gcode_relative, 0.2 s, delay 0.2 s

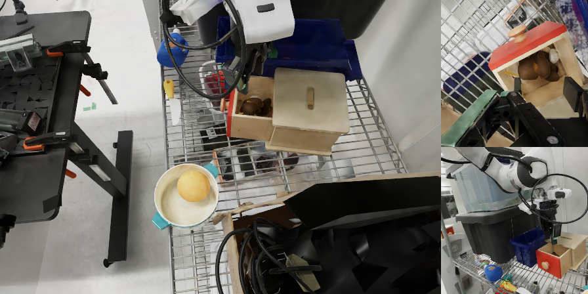R 740 -63 151, 6 1 -100, 62 79 5, 51. Camera 658 -428 584, 3 45 -89, 100 -6 0

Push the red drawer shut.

G91 G1 X-0.4 Y0.3 Z0.1 A0.0 B0.0 C0.0 S51.1
